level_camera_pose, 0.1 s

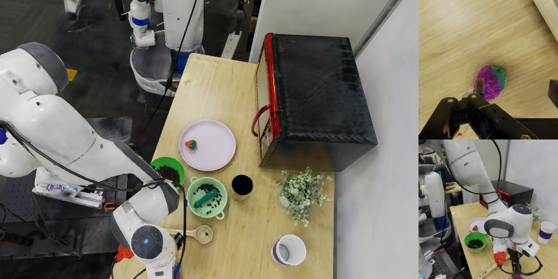R -123 970 64, 2 100 -2, 65 0 76, 76. Camera 1056, 0 89 46, 100 -1 0
R469742266502600498565500576076

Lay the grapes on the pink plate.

R469742262500600500575500566076
